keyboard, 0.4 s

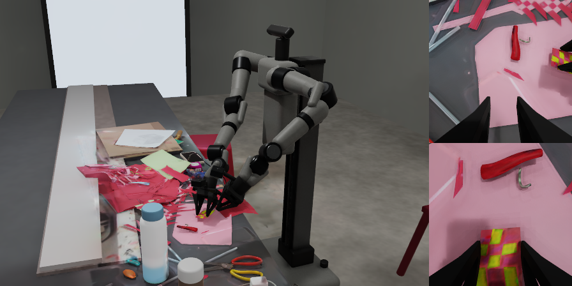R -44 815 1467, -21 76 -61, -90 9 43, 39. L 19 712 1330, -63 77 11, 17 0 99, 26. Camera 841, 0 34 94, 100 0 0

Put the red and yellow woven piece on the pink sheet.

R> d1 f1 x3 L> z2
